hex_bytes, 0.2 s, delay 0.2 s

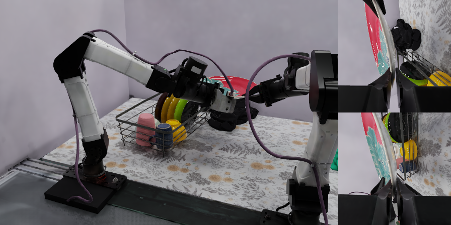R 260 343 979, -49 40 78, 26 92 -30, 6. L 147 343 980, 73 36 58, -25 93 -27, 7. Camera 579, 0 38 92, 100 0 0

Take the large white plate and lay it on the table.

7F97F58027F27FE7FDFFF7DF7FE6C67F07FE7A4C2E
